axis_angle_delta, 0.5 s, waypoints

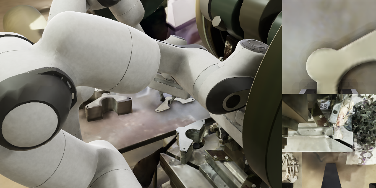R 334 -226 310, 1 1 -100, -2 -100 -1, 78. L 489 366 16, -27 -17 -95, 51 -86 1, 25. Camera -148 -672 906, 36 73 -58, 90 -45 -1

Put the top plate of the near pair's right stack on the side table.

left position: -0.1 0.1 0.5; rotation: 0.83 -0.34 -0.44 0.5; gripper: 1.9
